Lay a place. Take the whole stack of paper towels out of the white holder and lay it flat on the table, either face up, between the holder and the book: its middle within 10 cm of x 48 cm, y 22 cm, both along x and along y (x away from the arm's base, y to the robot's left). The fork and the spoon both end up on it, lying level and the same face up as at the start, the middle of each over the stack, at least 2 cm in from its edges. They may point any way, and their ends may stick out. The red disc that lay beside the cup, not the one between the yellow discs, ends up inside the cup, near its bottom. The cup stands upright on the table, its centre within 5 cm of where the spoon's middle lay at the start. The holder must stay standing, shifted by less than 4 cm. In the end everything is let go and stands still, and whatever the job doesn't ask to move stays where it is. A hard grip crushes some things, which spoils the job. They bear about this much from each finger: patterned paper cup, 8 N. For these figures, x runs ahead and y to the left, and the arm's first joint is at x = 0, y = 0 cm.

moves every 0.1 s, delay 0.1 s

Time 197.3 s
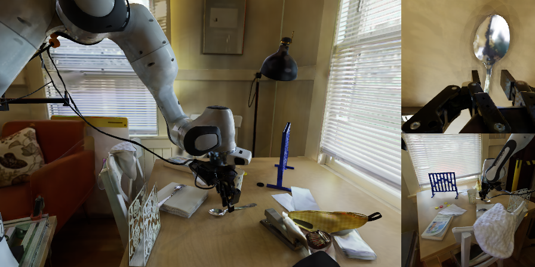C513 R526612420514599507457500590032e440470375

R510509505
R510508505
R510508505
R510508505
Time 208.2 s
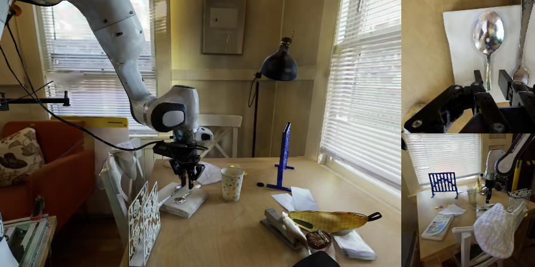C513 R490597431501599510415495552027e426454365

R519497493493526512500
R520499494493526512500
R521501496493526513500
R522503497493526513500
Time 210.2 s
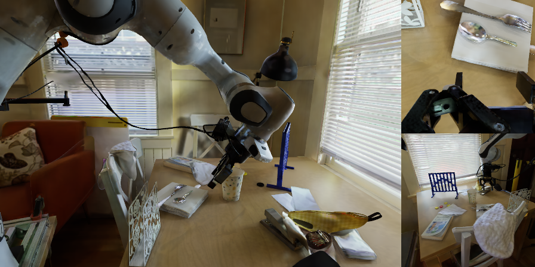C513 R511586417445581523524489596073e449473363

R528516508504526514510
R528516509505526513500
R527517510506526513500
R527517510507526513500
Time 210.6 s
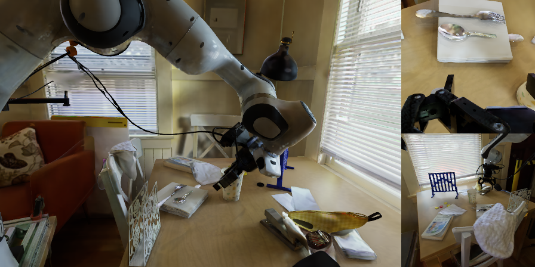C513 R517586418444571542548487587088e455479359

R526517509507525514500
R526517508507525514500
R527517508507525514500
R527518508507526514500
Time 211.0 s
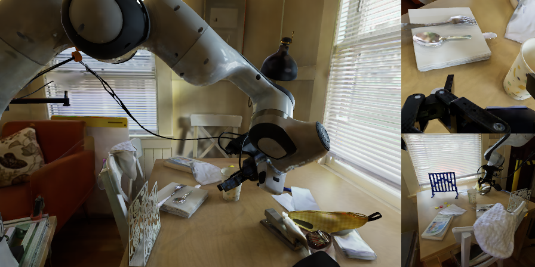C513 R523587419448559561568486572088e459483354

R527518508506526514500
R528520507506526514500
R527522507505526514500
R526525507505527514500
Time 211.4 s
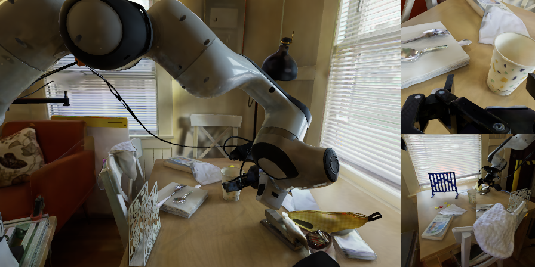C513 R529587421457546578584488553088e462487349

R524526507504526514500
R518525505502520512500
R512527505500515509500
R509527505498511507500
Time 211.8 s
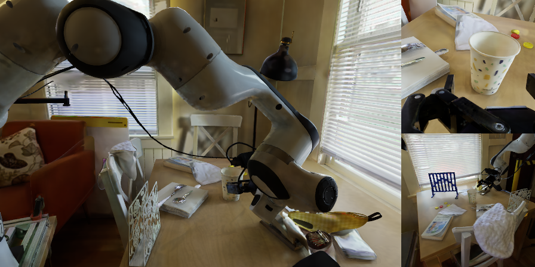C513 R534588423469535589593493535088e463490346

R507528506497509506500
R506529506496507505500
R506530506496507505500
R506530505496507505500
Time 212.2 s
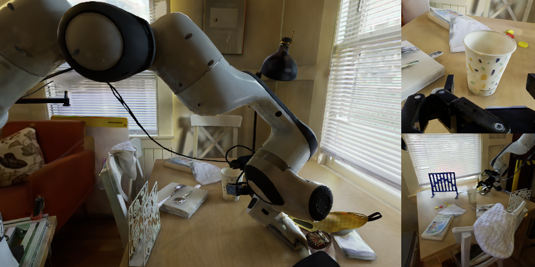C513 R535590425472532591595495531088e464491346

R506529504496507505500
R506527502496506505500
R506525501496505504500
R506523500495505504500
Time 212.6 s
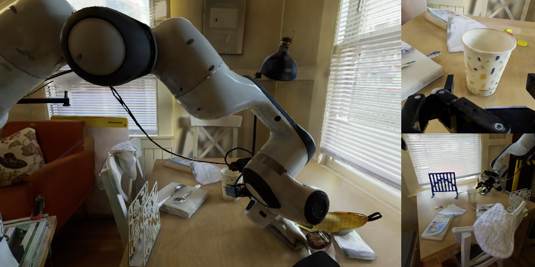C513 R535592426473531591596496529088e464492346

R506522500495505503500
R507522500495505503500
R506522500495505504500
R504519500496504503500
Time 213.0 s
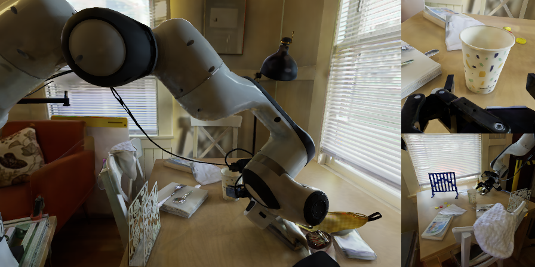C513 R536593426475532591596497528088e464492346

R502514501498502502500
R502508501
R502502501
R503499500
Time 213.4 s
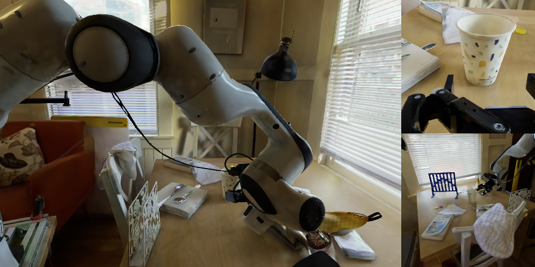C513 R536598426476534591597500525088e465494346

R503498500
R502499499
hold
hold
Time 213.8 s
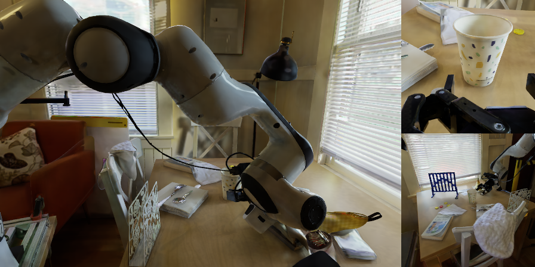C513 R537597426477534591597500525088e465494347

R498501499
R498501499
hold
hold
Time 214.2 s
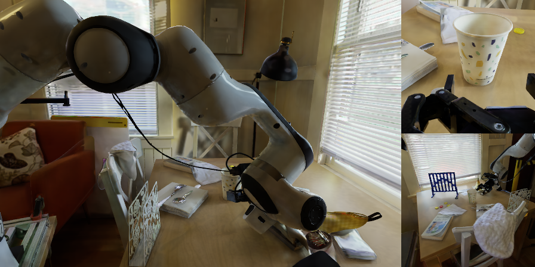C513 R537598426477534591597500525088e465494347

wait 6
R496501512
R493504523
R490506534
R490508541
R495508532
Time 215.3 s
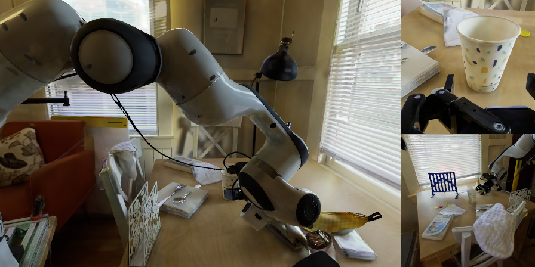C513 R534598431474534591596500527088e465495349

R498507527
R501505522499503500500
R504503515500504500500
R504502516500504500500
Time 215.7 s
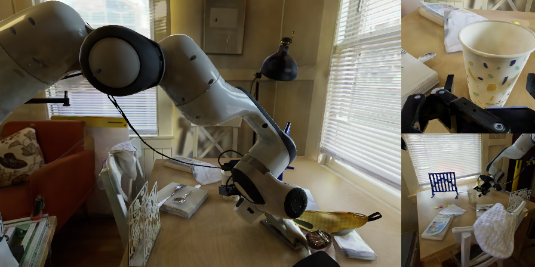C513 R531600440473534590596500528088e464496353

R503502516500503500500
R503502517499503500500
R503502514499503500500
R503502513499503500500
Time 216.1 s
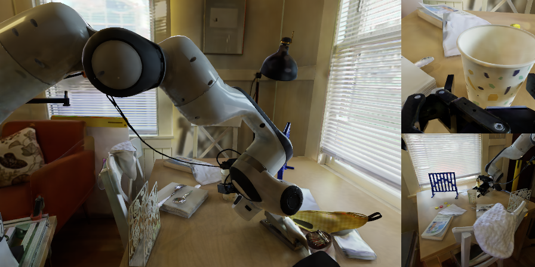C513 R530600443474533590596500528088e464496354

R503502512499503500500
R503502511499504500500
R503502512499504500500
R502502513499504500500
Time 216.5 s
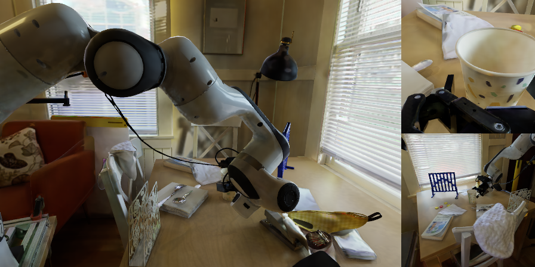C513 R530600446474534590596500528088e464496355

R501502510499503500500
R502502507499503501500
R503502504499503501500
R504502503499503501500
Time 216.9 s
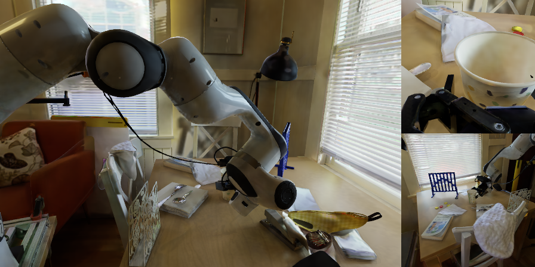C513 R529600448474534590596499528088e464496356

R504502502499503500500
R504502502499503500500
R503501502500503501500
R502500502
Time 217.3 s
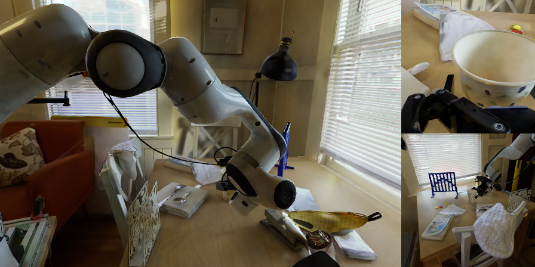C513 R530600448475535590596500527088e464496356

hold
hold
hold
hold
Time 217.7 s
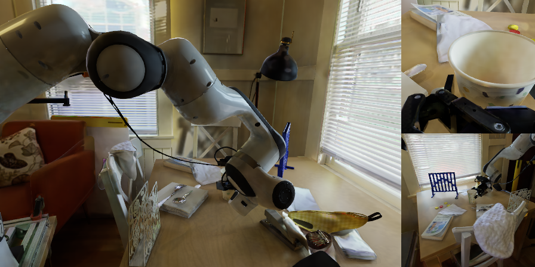C513 R530600449476534591597500525088e464496356

hold
R498500500
R498500500
R498500500
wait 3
R499499500500500499493
R499499500500500499493
